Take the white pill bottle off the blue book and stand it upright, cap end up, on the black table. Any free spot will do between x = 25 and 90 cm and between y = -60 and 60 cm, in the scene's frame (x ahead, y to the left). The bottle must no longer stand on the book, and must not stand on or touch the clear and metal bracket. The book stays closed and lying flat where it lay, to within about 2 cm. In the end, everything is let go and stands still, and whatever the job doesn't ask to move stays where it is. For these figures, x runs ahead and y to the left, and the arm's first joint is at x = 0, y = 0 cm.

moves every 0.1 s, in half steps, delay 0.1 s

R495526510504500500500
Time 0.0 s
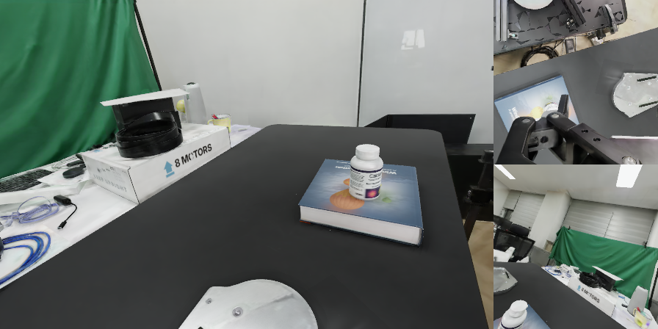C524 R572467332493594467426473438085e661407269

R487552519508500498500
R482578529512500497500
R482596533516498495500
R484604537518498493500
R484604537518498493500
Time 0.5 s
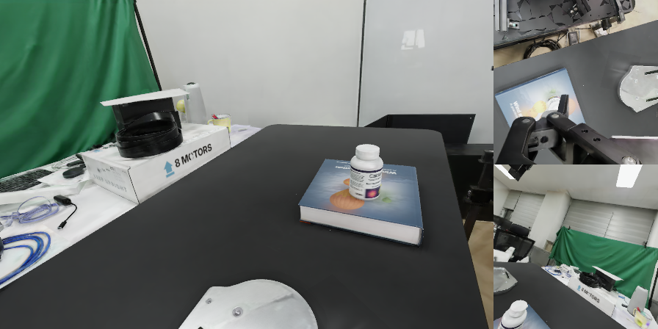C524 R568478336493596472426476438085e658405271

R486602537520498495500
R486600539520496495500
R494570528516496495500
R494570526514496495500
R490574531516498495500
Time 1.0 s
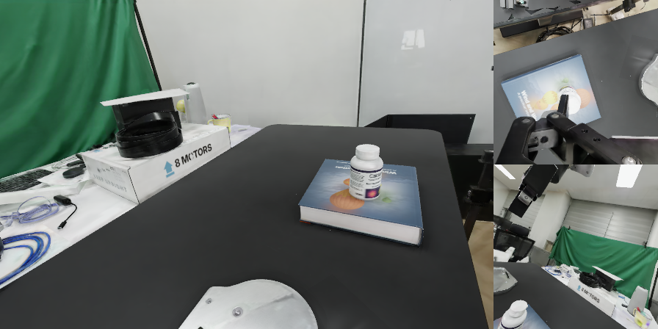C524 R565493341495598479425482436085e654403274

R488586537518498495500
R488596539518498493500
R488600539518498493500
R488598539518498493500
R494572528514498493500
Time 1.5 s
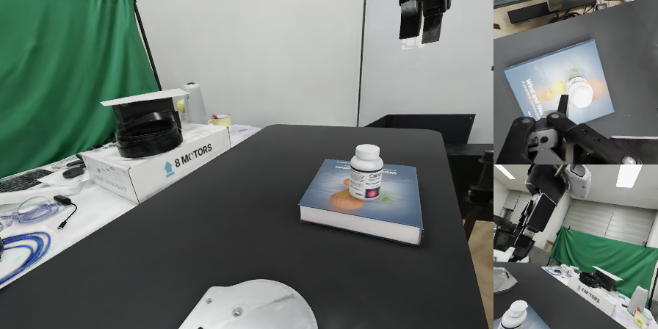C524 R561508347496599488425489434085e647399278

R496564526514500493500
R496554526512500495500
R496550526514502495500
R499548522512502495500
R501540518510502495500
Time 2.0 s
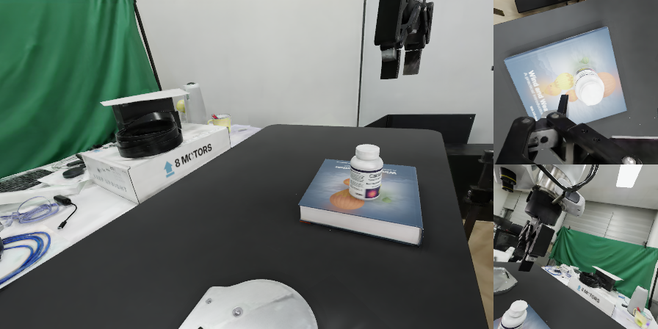C524 R559519351497600494426494433085e639397284

R503534516508502496500
R503528514508502496500
R503524514508502496500
R503522512508502496500
R505522512508502498500
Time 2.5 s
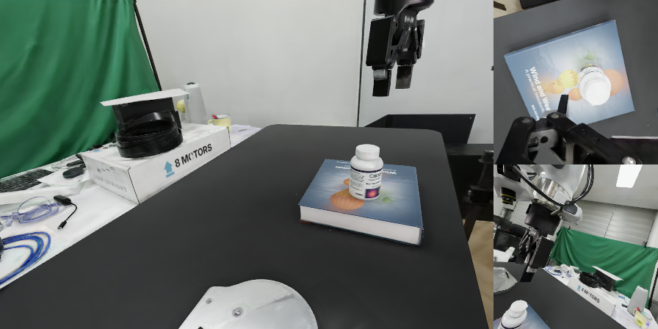C524 R558524353498600496426496433085e634396288

R505522512508502498500
R507516510508502498500
R508512507506502496500
R508506505506502498500
R508504503
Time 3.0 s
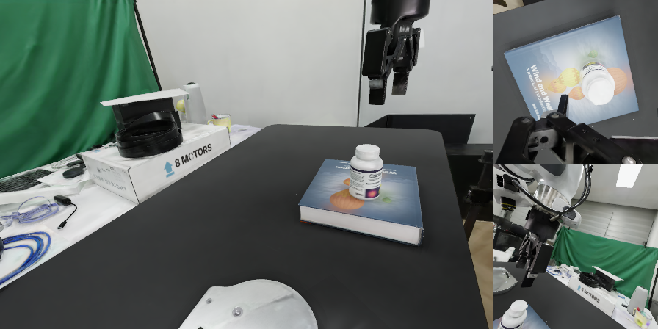C524 R557527354499600498426498433085e631395289

R508502503
R508502503
R508502502
R506500502
R504498500
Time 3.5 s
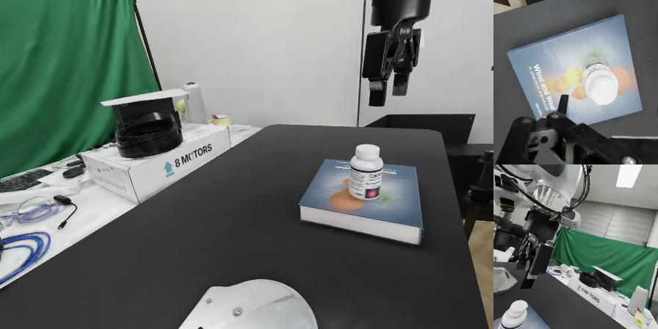C524 R558527355500600500425500433085e631395289

hold
R502496498
R500496498
hold
hold
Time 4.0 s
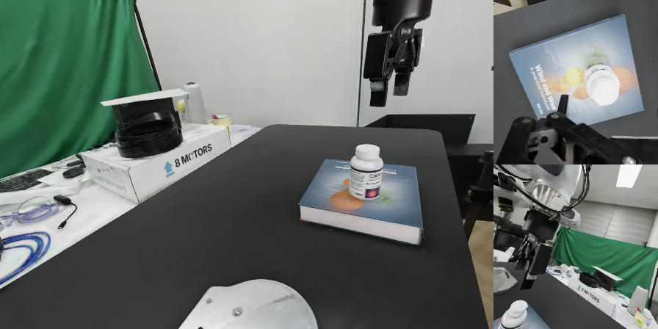C524 R558527355500600500425500434085e631395289

hold
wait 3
R492522504
R485544509
R477572513
R471594518496500498500
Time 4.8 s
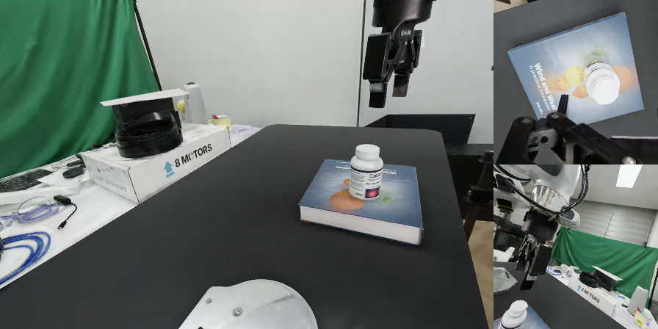C524 R557529355499600501425500434085e630395290

R471592516
R471598514496500496500
R469594514
R469590512
R475568510
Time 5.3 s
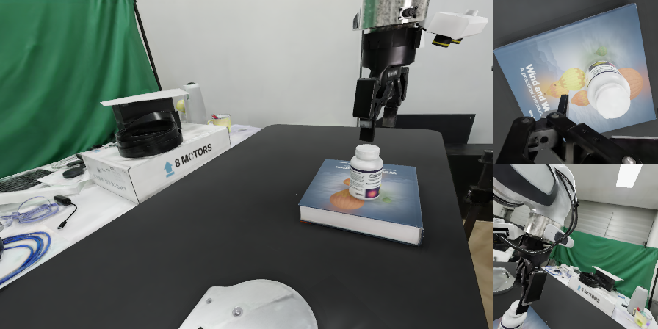C524 R555545357499600502426501433085e616396301

R478560507
R480552507
R482548505
R484544503
R484540503
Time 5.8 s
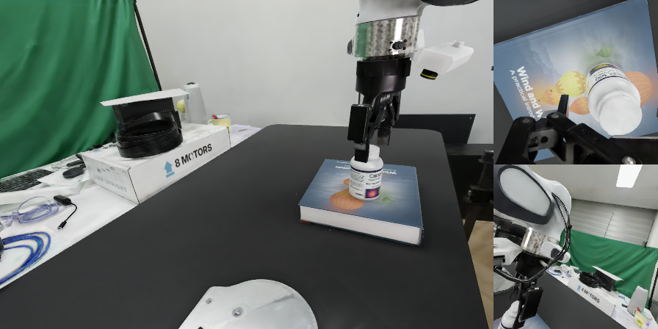C524 R554552358500600501426501433085e609398308

R484532503
R484530503
R486530503
R486532503
R488532503
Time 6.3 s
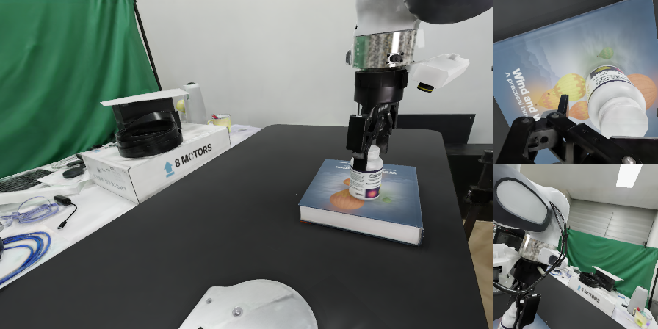C524 R554556358500600501426501433085e605400311

R488528503
R488522503
R488516503
R488514503
R488512503
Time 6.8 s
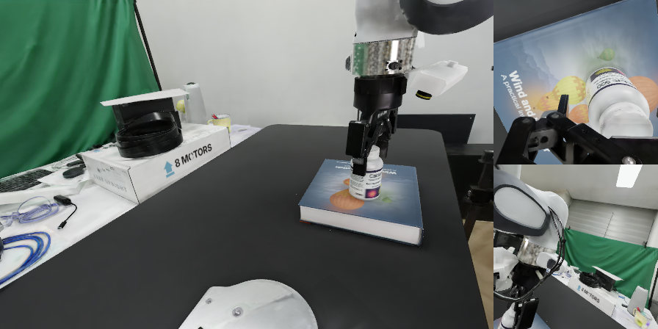C524 R554558358500600501425501433085e603401313

R490512503
R494510502
R498506502
hold
hold
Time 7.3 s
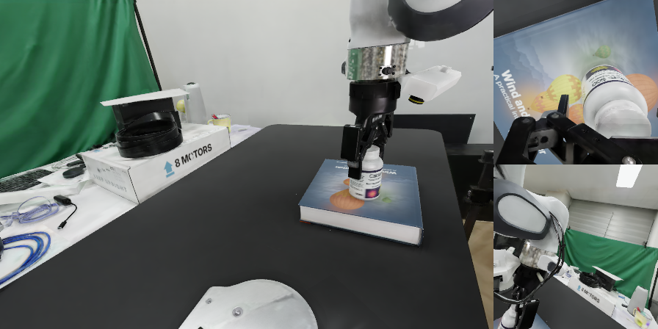C524 R552560358500600500425500434085e601402314

R502496502
R504496502
R504496502
R502496500
hold
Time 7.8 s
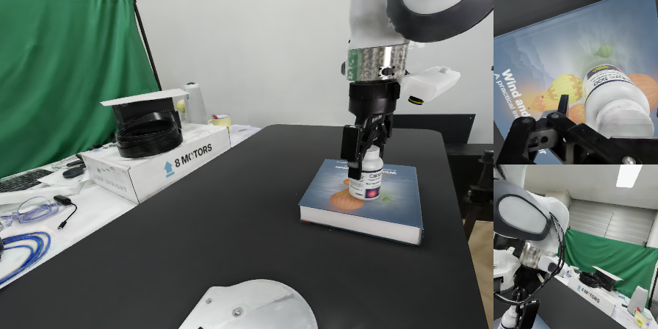C524 R552560358500600500425500433085e600402314

hold
hold
hold
R502496500
hold
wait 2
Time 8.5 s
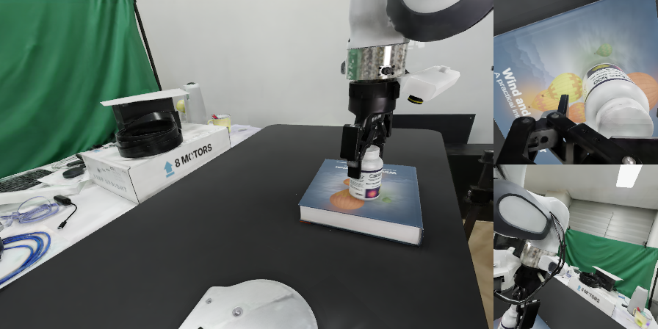C524 R552560358500600500425500433085e601402314

R504500498
R504500496
R504500498
hold
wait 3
R500500500498500500460
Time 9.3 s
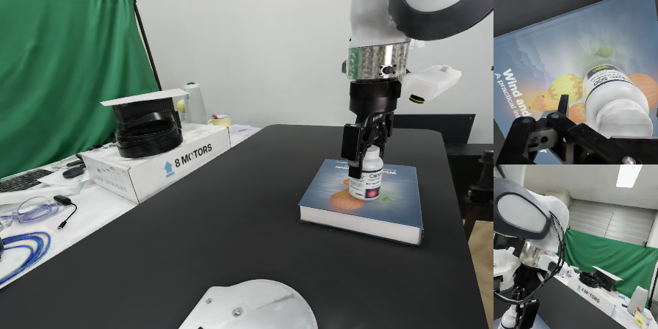C524 R552560358500600500425500433085e601402314

R500500500498500500460
R500500500498500500460
R500500500498498500460
R500500500500498500460
R500502500500500500460
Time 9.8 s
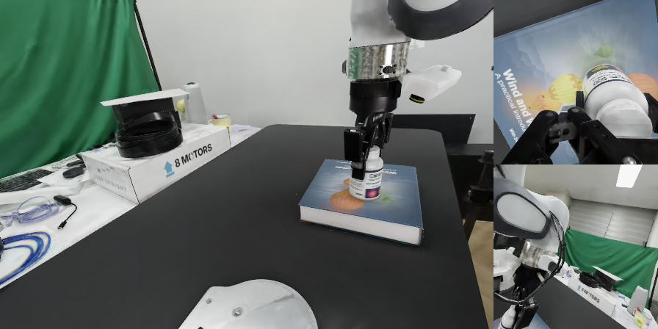C524 R552559358500600500425500433057e601402314

R500502500500500500460
R500502500500500500460
hold
hold
hold
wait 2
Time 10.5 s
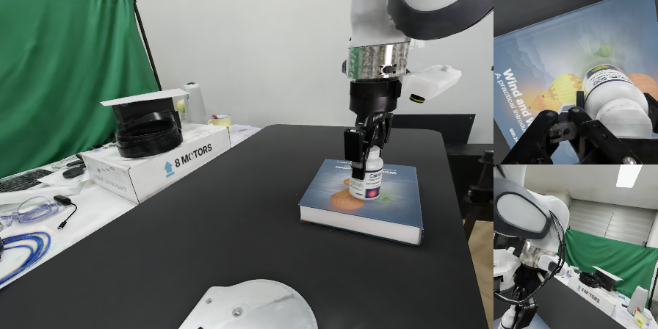C524 R552559358500600500425500433056e601402314

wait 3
R496484492
R491464487
R478452463
R462442442
R460446436
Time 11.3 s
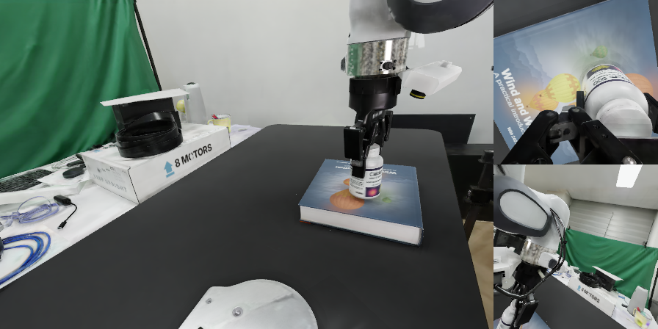C524 R551557356500600499426499433056e602401312

R455458425
R455472421
R455484419
R453500419
R451514419
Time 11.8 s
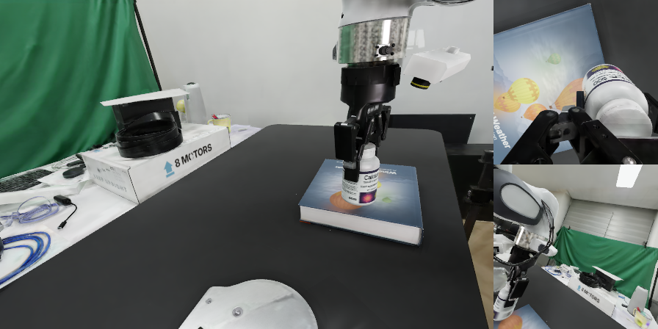C524 R542553341499600499426499433056e604399305

R451522425
R454544433
R455558445
R457566457
R462560468
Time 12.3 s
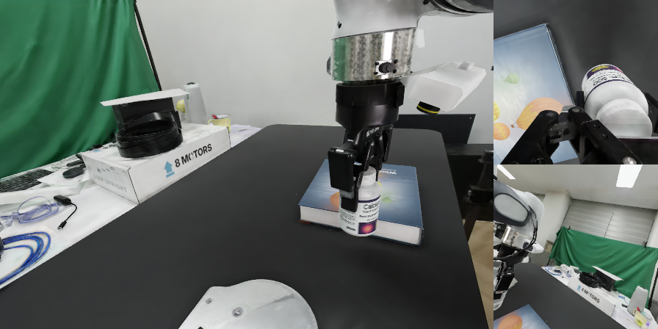C524 R537557329500600499426500433056e600400305

R465554480
R467548490
R472542496
R476536499
R478532501
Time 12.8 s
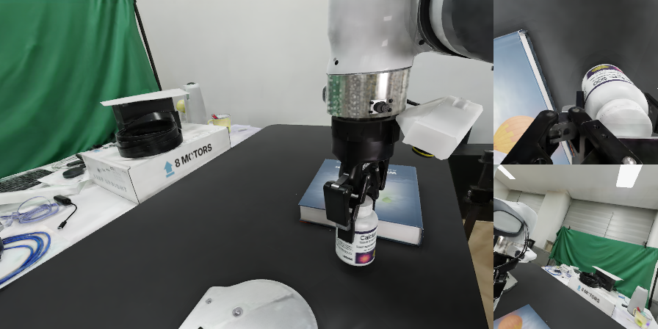C524 R534566325501600498426499433056e591405308

R480526503
R480524503
R480524503
R482524503
R482520503
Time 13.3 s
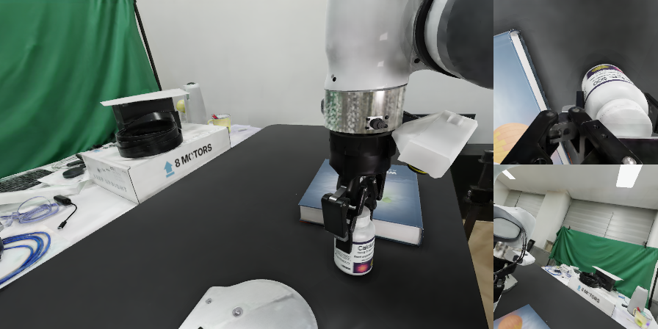C524 R533570325501600498426499433056e586407310

R484514505
R484510505
R486510505
R486508505
R486508505
R488508503
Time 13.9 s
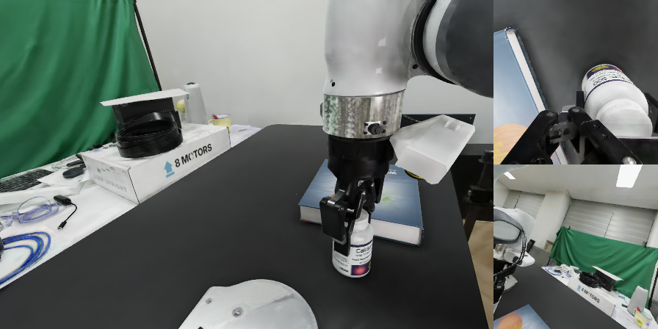C524 R533571325500600499426499433056e585408310

R492508500
R496508500
R498508500
R500508500
R500508498
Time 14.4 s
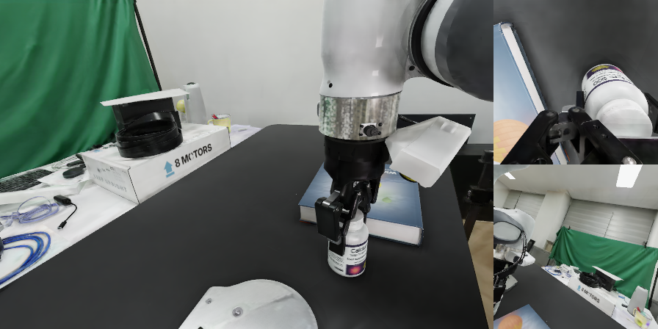C524 R531571325500600500426500433056e584408309

R502508498
R502508498498500498529
R502508498498500498529
R502508498498500498529
R502504500500500498522
R500498500500500500513
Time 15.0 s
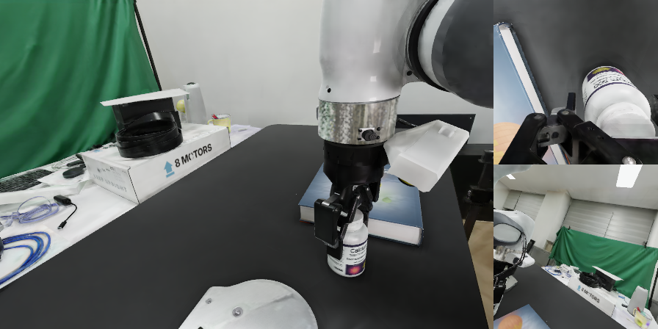C524 R531572325500600500425500433076e583409310

R500492500
R500490500
R502492500
R502492500
R502492500
R502492500
R504492500
R506494498
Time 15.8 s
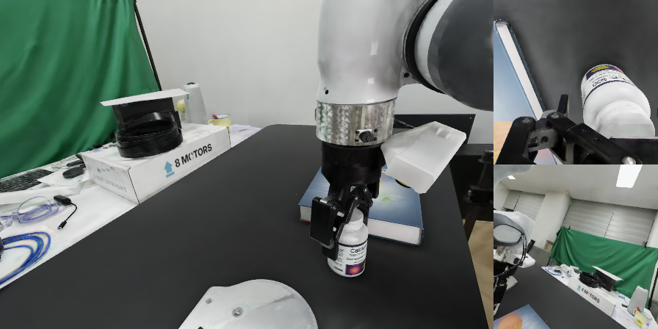C524 R531572325500600500425500433085e583409310

R508472498
R508450498
R506412498
R506382498
R508362498
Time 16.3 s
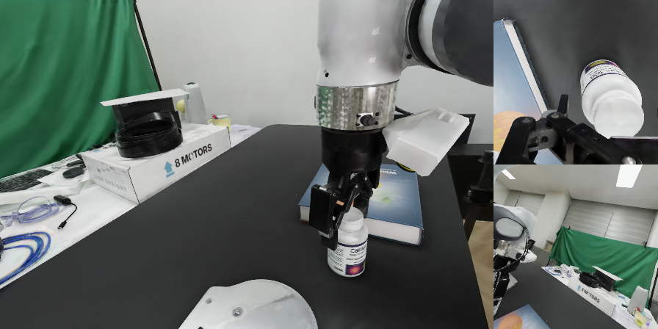C524 R530566326500600501426500433085e589406307

R510352497
R512392495
R514434493
R514474493
R512498493494498498500
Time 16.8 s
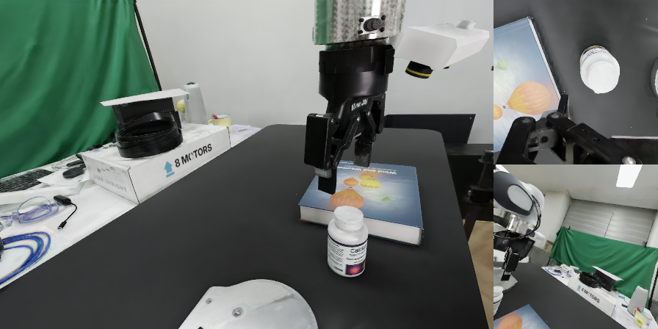C524 R530545326499600502425501434085e607397299

R508506494494498498500
R502506494494498498500
R500504496
R498502498
R496502498
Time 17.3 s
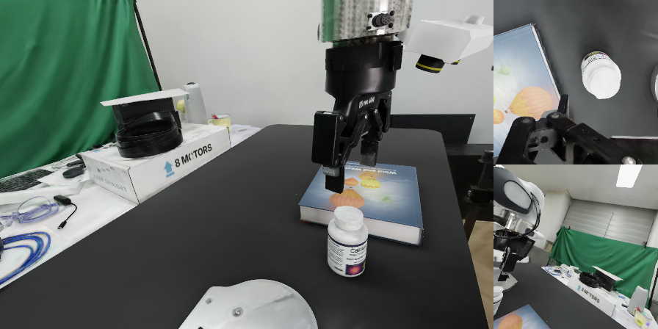C524 R532545325500600500425500433085e609397298

R494502500
R494502500
R494502500
R494500502
R496500502
hold
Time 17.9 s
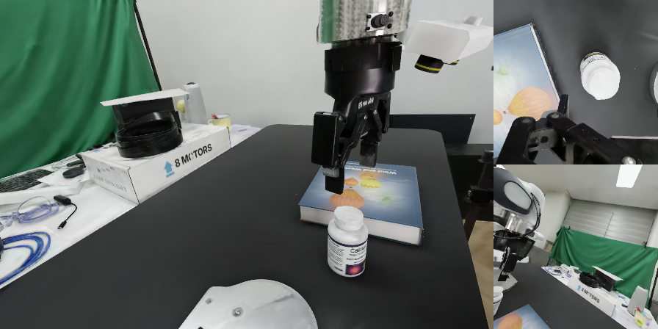C524 R531545325500600499426500433085e608397298

hold
hold
hold
hold
hold
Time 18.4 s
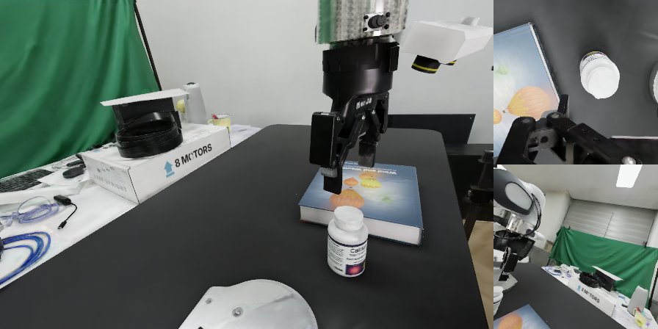C524 R531545325500600499426500433085e608397299

hold
hold
hold
hold
hold
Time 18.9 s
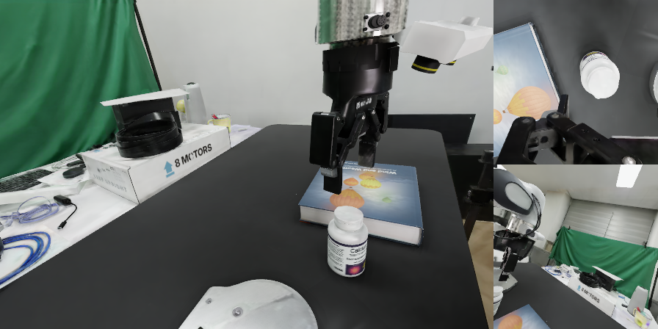C524 R531545325500600499426500433085e608397299

hold
hold
hold
hold
hold
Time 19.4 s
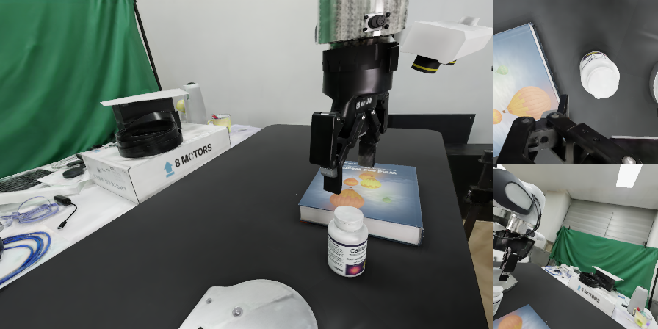C524 R531545325500600499426500433085e608397299

done
